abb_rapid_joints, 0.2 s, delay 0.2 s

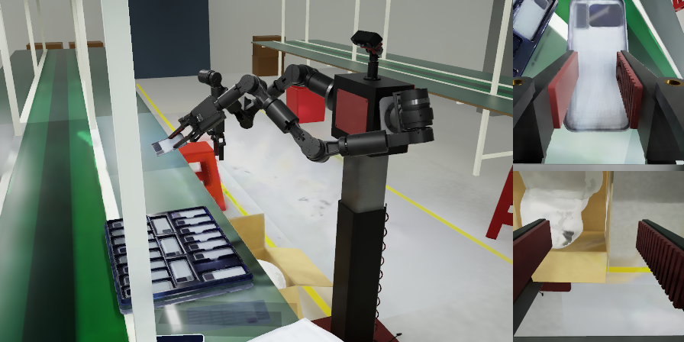R joints -70 57 122 -110 53 139 21, 442 -429 148, -1 2 -100, 2 -100 -2, 66. L joints 3 106 -75 -52 -8 77 -95, 704 -85 347, 66 -42 -63, 30 -62 73, 31. Camera 1025 1675 871, -32 -88 -34, -94 34 0
T_ROB_R: MoveAbsJ [-70.4,56.6,122.1,-109.7,52.7,139.2,21.4], vmax, fine, tool0;
T_ROB_R: g_MoveTo 66.1;
T_ROB_L: MoveAbsJ [3.3,106.0,-75.2,-52.4,-7.6,77.2,-95.0], vmax, fine, tool0;
T_ROB_L: g_MoveTo 31.3;

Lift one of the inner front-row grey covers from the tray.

T_ROB_R: MoveAbsJ [-70.3,56.9,122.4,-109.1,53.1,138.7,21.3], vmax, fine, tool0;
T_ROB_R: g_MoveTo 68.3;
T_ROB_L: MoveAbsJ [2.6,106.4,-75.3,-51.9,-7.4,77.3,-95.5], vmax, fine, tool0;
T_ROB_L: g_MoveTo 36.3;
